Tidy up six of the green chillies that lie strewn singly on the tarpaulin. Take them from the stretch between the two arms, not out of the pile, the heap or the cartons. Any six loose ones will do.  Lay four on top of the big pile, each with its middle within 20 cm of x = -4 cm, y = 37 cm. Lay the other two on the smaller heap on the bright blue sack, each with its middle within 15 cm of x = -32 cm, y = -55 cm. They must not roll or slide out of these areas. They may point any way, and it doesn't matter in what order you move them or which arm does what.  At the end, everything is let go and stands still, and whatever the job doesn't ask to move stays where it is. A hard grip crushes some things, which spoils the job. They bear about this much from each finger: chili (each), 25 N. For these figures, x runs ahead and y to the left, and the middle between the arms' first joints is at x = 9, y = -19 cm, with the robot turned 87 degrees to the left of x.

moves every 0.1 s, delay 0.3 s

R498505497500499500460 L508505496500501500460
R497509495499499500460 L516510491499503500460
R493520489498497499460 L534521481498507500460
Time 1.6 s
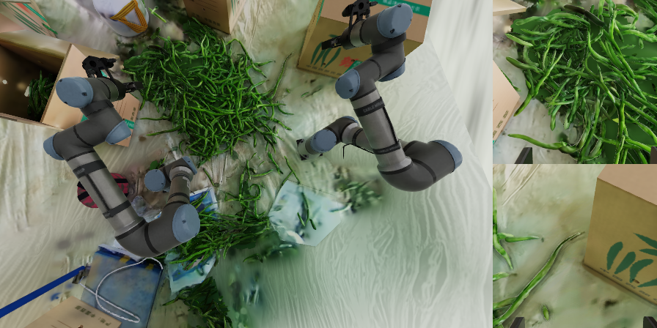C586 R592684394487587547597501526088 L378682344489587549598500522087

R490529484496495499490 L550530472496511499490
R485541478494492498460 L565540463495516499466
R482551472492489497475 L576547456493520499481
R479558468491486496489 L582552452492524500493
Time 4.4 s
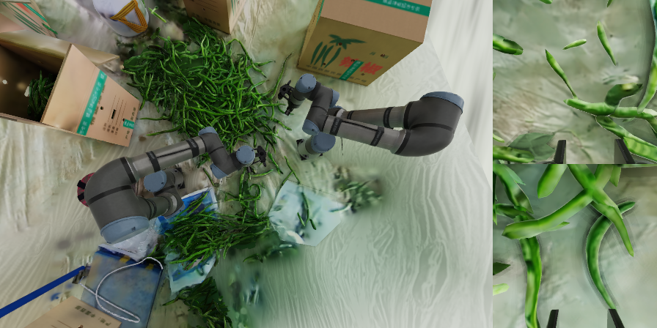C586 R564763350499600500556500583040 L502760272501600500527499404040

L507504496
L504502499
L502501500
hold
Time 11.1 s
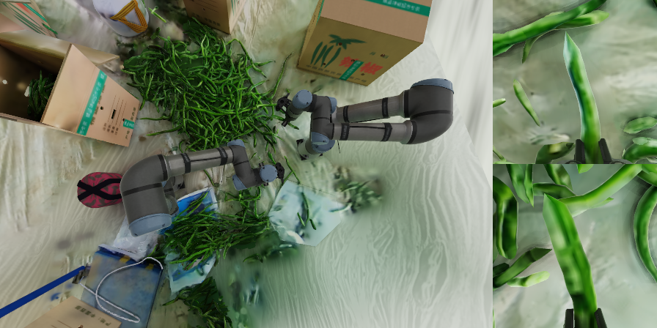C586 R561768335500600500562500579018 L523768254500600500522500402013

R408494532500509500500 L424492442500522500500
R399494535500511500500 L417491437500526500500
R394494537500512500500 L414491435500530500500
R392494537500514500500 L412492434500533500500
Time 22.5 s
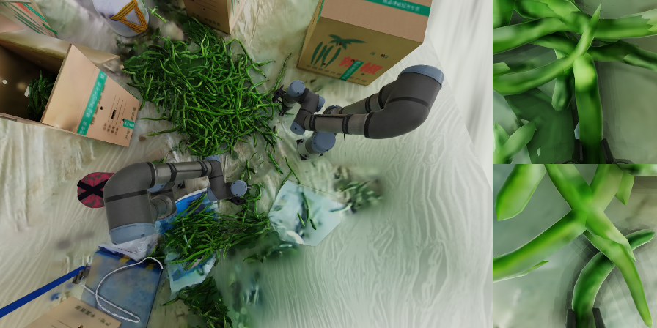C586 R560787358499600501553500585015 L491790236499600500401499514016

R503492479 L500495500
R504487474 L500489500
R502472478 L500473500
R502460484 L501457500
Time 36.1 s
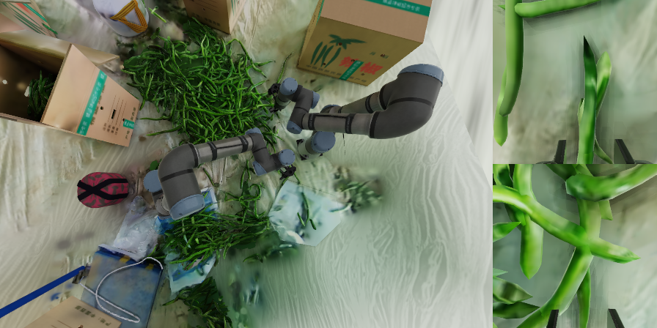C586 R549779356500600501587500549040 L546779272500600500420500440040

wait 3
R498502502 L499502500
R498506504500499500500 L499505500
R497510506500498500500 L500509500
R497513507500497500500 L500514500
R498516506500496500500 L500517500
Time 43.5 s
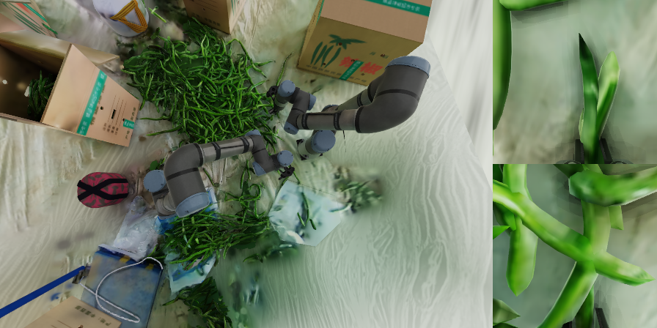C586 R549787357500600500584500555018 L546787272500600500419500441014

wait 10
R500500500500500500508
R500500500500500500508
R500500500500500500508
R500500500500500500508
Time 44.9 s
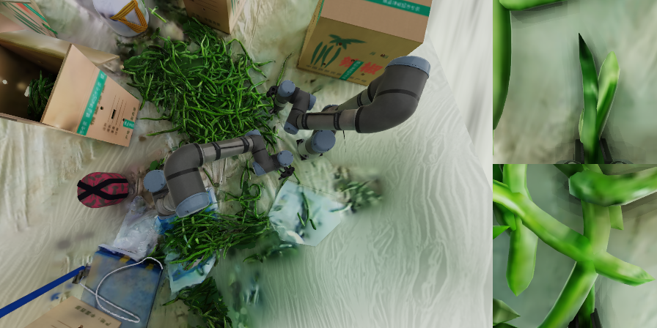C586 R549787357500600500584500555011 L546787272500600500419500441014

R500500500
hold
hold
hold
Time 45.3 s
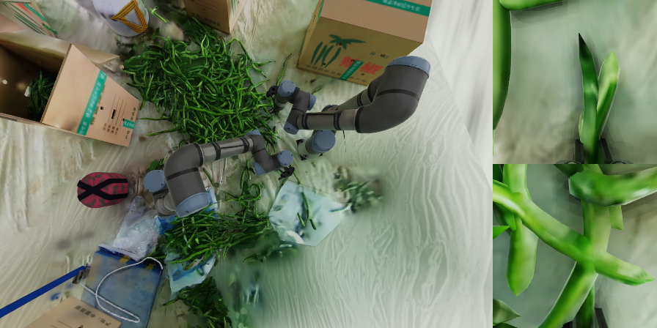C586 R549787357500600500584500555019 L546787272500600500419500441014

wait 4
R500500500500500500491
R500500500500500500491
R500500500500500500491
hold
R500500500500500500495
R500500500
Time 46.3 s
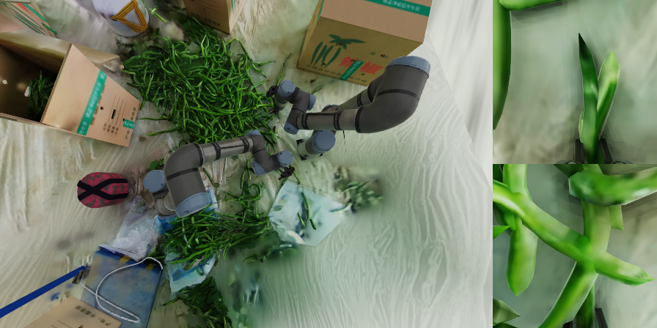C586 R549787357500600500584500555017 L546787272500600500419500441014

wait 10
R503498498 L500498500
R506497496 L500497500
R512494493 L500494500
R517493490 L500492500
R519488489 L500486500
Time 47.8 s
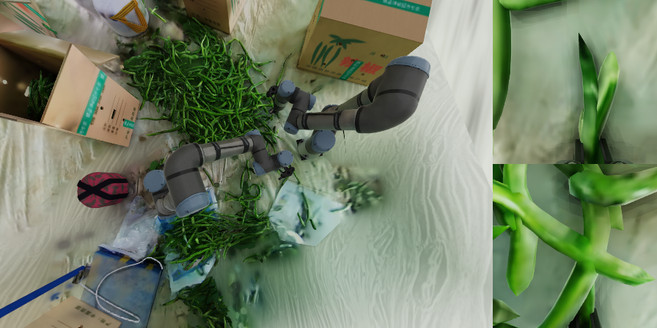C586 R549787357500600500584500555011 L546787272500600500419500441014

R519484489 L501480501
R515471492 L502467501
R510460494 L502455501
R506455497 L502451501
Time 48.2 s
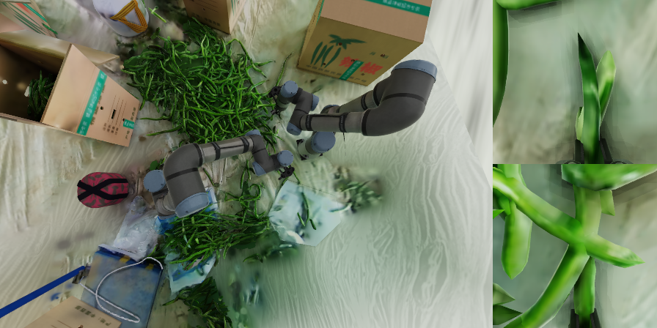C586 R552785356500600500584500555011 L546786272499600500419499441014

R502453499 L502449501
R501461499 L502459501
R500470500 L501468501
R500481500 L501478501
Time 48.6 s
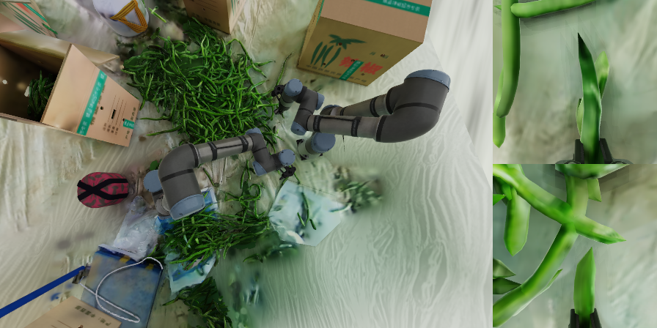C586 R555777354500600500584500555011 L546778272499600500419499441014

R500489500 L501486501
R500494500 L501491501
R500497500 L502494501
L502495501
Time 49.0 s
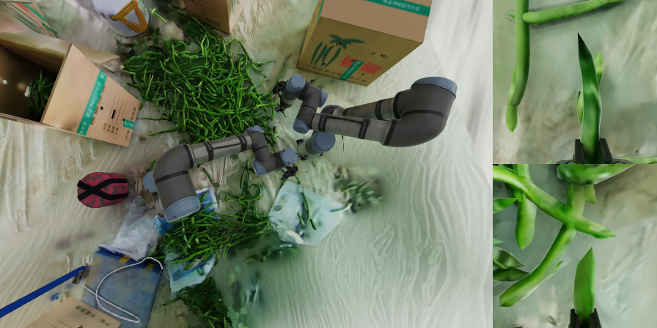C586 R555769354500600500584500555011 L546770272499600500419499441014

L502496501
L501497501
hold
hold
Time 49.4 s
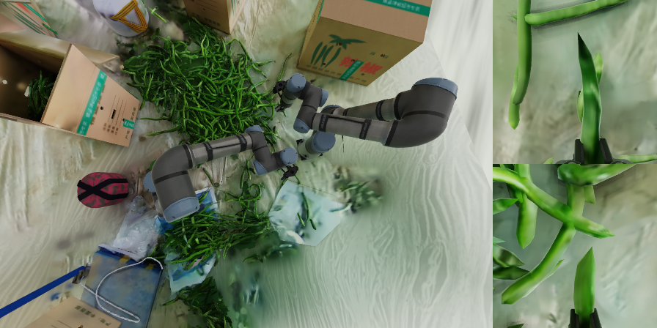C586 R555768354500600500584500555011 L546769272500600500419500441014

hold
hold
hold
R495500501 L490500504
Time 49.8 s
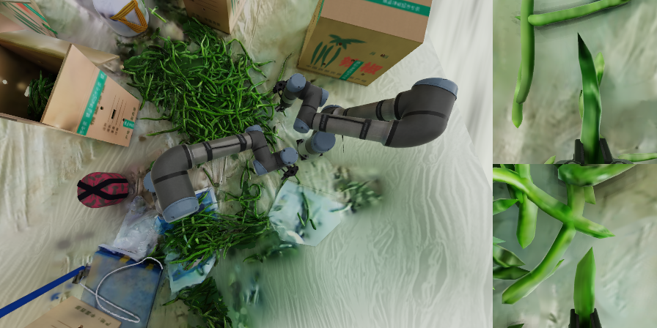C586 R555768354500600500584500555011 L546768272500600500419500441014

R490499502 L480499508
R479498505 L456496517500502500500
R470497507500501500500 L436494526
R457495511500502500500 L417491533500504500500
R447494513500503500500 L405490539500504500500
R438493515500505500500 L397489541499505500500
R432493516500505500500 L392489543499505500500
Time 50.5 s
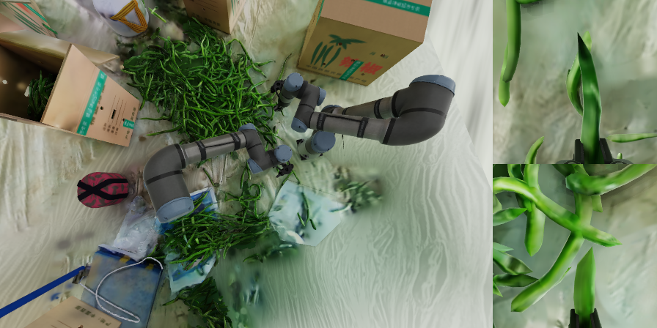C586 R551768355500600500584500555011 L537767276500600500419500442014

R429493517500506500500 L390489543500506500500
R427493518500506500500 L389489544500506500500
R426493518500507500500 L389489543500507500500
R426493518500507500500 L389489544500507500500
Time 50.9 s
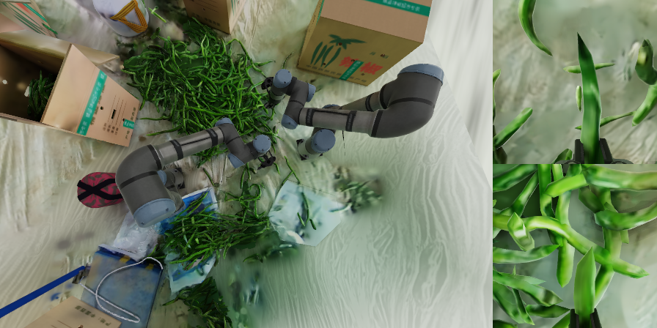C586 R537766358500600500586500552011 L514764286500600500416500445014

R426493518500507500500 L389489544500507500500
R426493518500507500500 L389490543500507501500
R426493518500507500500 L390490546500507501500
R426493518500507500500 L391490548500508501500
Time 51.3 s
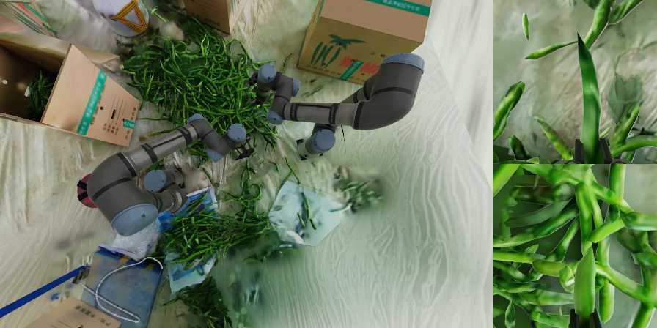C586 R520764363500600500588500547011 L487761298500600500414500450014

R426493518500507500500 L394491554500508500500
R427493518500507499500 L397492559499508500500
R427493517500507499500 L402493566499508500500
R427493517500507499500 L406494571499507500500
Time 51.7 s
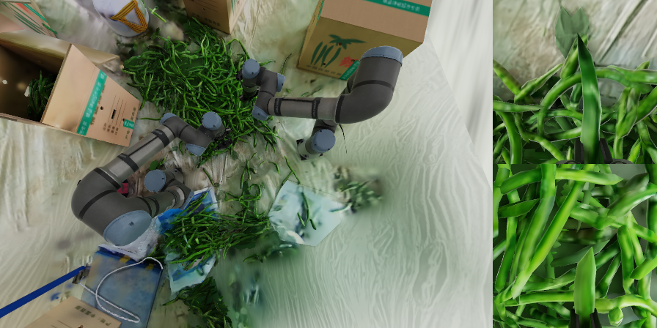C586 R502762367500600500591500542011 L461758309500600500411500455014

R427493518500507500500 L411495578499507500500
R427492518500507500500 L416496584500507500500
R427493518500506500500 L422498590500507500500
R426494518500506500500 L427499595500506500500
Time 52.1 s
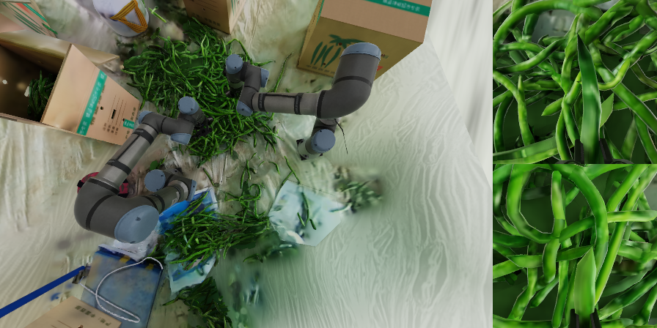C586 R484760371500600500593500536011 L437756325500600500408500461014

R428500517500505500500 L431502599500506500500
R430506517500505500500 L434505601500506500500
R439517514500503500500 L437514601500505500500
R448526512 L438522600500505500500
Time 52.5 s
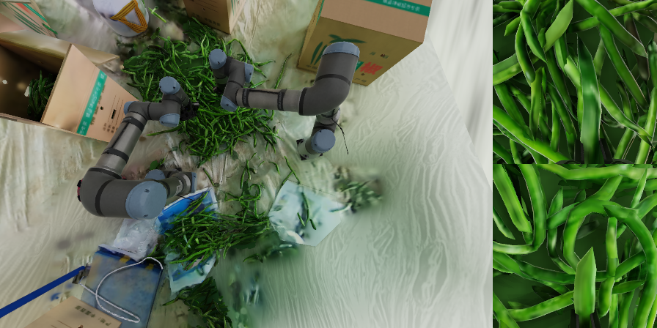C586 R467758376500600500595500531011 L419755346500600500406500466014

R462535509 L447540588500503500500
R474541506 L455555575
R484538504 L469559552
R492534502 L480558532
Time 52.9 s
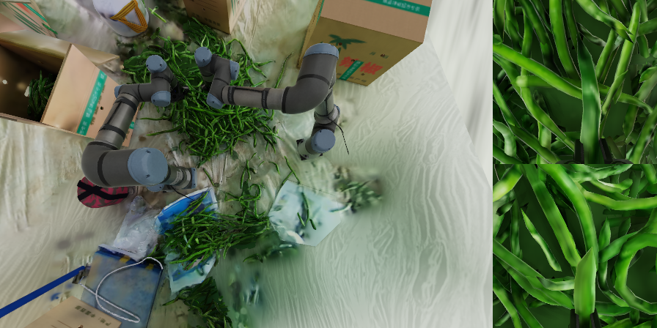C586 R452761380500600501596500529011 L404758370500600500404500471014

R496524501 L489544517
R499516500 L495529508
R500510500 L498517503
R501506499 L499510501
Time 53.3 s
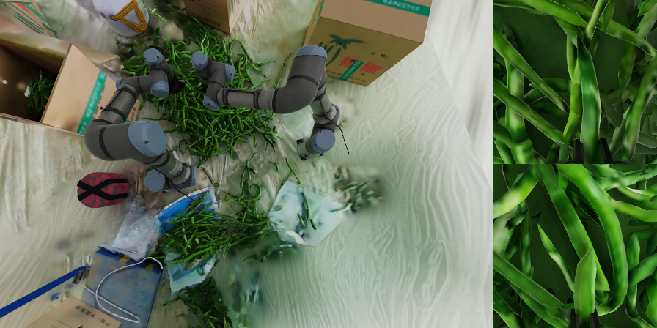C586 R447770381499600501596500528011 L395770385500600500404500472014

R501504499 L500506500
R501503499 L500504499
R501502499 L500502499
hold
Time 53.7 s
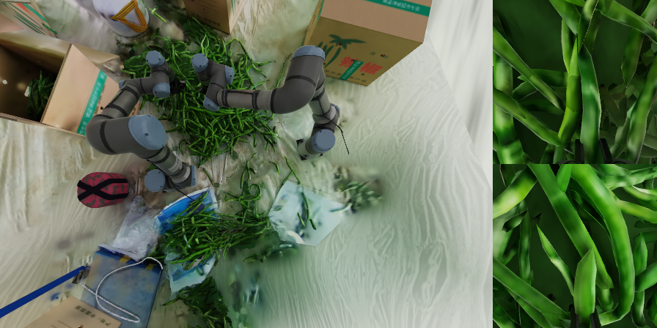C586 R446773381499600501596500528011 L394775386500600500404500472014

hold
hold
hold
hold
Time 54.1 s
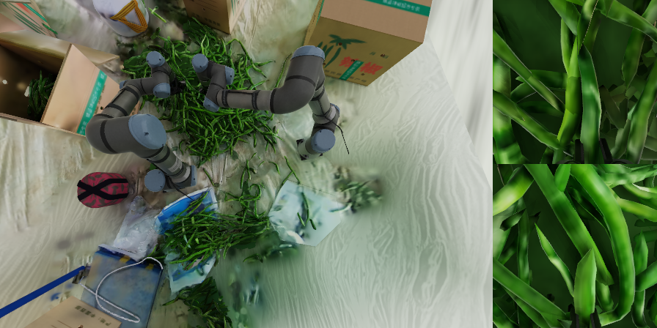C586 R446773381500600500596500528011 L394776386500600500404500472014

R500499501500500500530 L500499500500501500526
R500499501500500500530 L500499500500501500526
R500491501500500500530 L500490500500501500526
R500484501500500500530 L500481501500500500526
R499465501500500500523 L500460501500500500513
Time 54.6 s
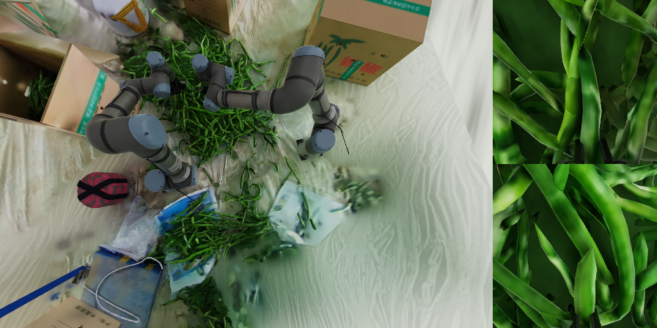C586 R446773381500600500596500528011 L394776386500600500404500472014

R499447501500500500508 L500442501
R499434501 L500427501
R499426500 L500418501
R499432500 L500426501
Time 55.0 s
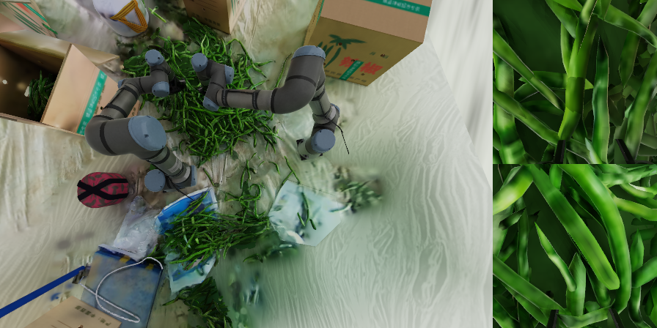C586 R447770381501600500596499528041 L394772386500600499404500472040

R499441500 L500436500
R499458500 L500456500
R500473500 L500472500
R500484500 L500484500
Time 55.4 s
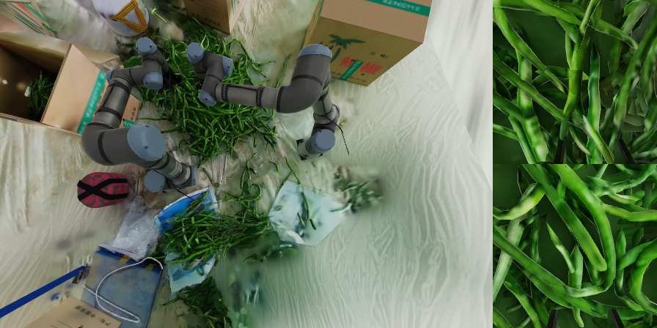C586 R447755381501600500596499528041 L394755386500600499404500472040

R499490501 L500492501
R499494501 L500496501
R499495501
R499496500
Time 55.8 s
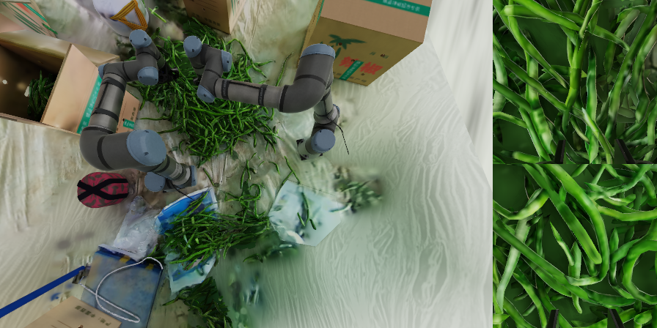C586 R447748381501600500596499528041 L394746386500600499404500472040

R500498500 L500503500
L500503500
L500503500
L500503499
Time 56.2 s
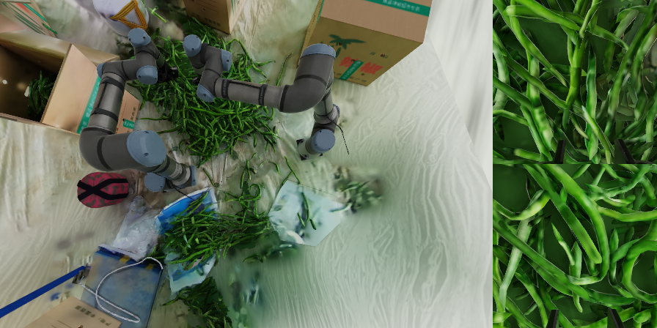C586 R446747381501600500596499528041 L394745386500600499404500472040

L500502499
hold
hold
hold
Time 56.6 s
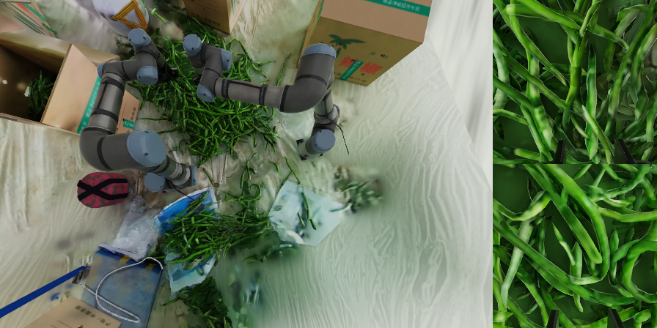C586 R446746381500600500596500528041 L394745386500600500404500472040

hold
hold
hold
hold
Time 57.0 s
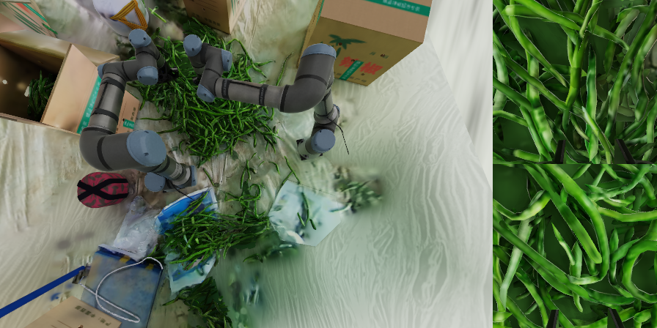C586 R446746381500600500596500528041 L394746386500600500404500472040

hold
hold
hold
hold
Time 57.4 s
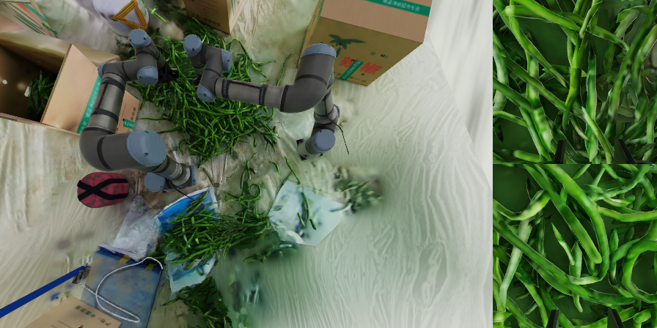C586 R446746381500600500596500528041 L394746386500600499404500472040

hold
hold
hold
hold
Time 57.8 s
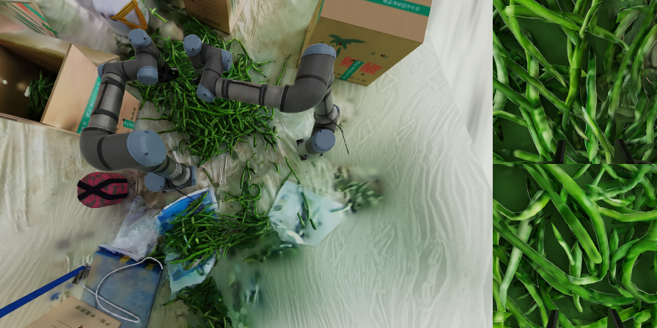C586 R446746381500600500596500528041 L394746386500600499404500472040

hold
hold
hold
hold
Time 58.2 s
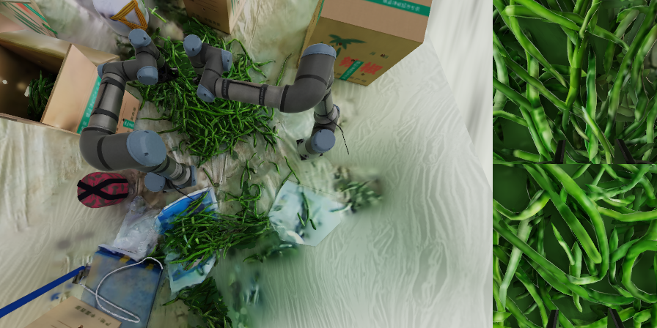C586 R447747381500600500596500528041 L394746386500600499404500472040

done
